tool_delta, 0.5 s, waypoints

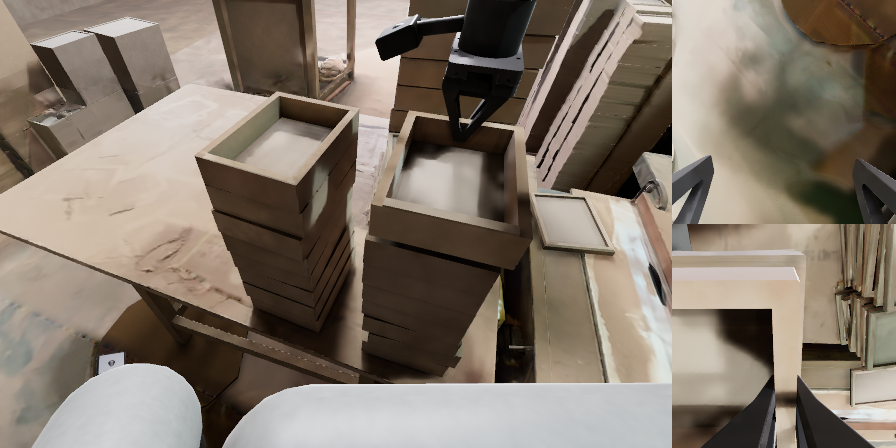R 149 204 354, 0 100 0, 33 0 94, 10. L -410 682 155, -50 85 14, 83 43 37, 89. Base. Camera 531, 0 72 70, 100 0 0

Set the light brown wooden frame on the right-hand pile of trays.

R504509512498500500490 L500500500500501501500 B500500500
